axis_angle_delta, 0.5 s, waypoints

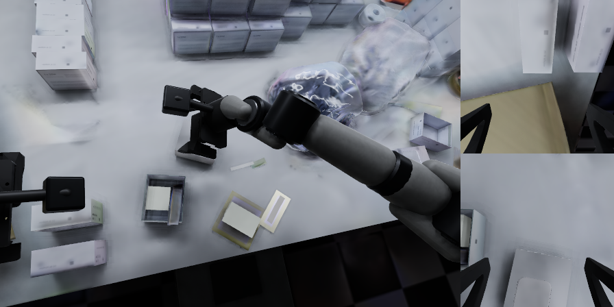R 503 168 104, 14 57 -81, 98 -19 3, 89. L 371 439 174, 0 14 -99, -100 1 0, 89. Camera 295 210 608, 27 -24 -93, -18 -96 19

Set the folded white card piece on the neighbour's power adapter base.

right position: 0.0 -3.8 -1.7; rotation: -0.57 0.24 -0.78 14.8; gripper: 9.0
left rotation: 0.32 -0.95 -0.07 0.1; gripper: 9.0
